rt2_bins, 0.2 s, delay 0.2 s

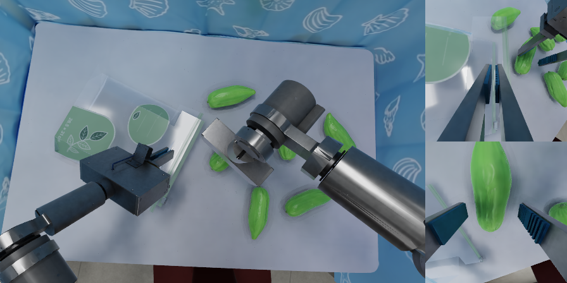R 430 -51 59, 0 0 -100, -72 -70 0, 73. L 439 98 104, 37 -51 -78, -47 -83 32, 5. Camera 402 12 637, 12 -4 -99, -5 -100 4

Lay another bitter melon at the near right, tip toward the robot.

0 129 128 119 128 128 130 1 128 128 128 128 128 128 255
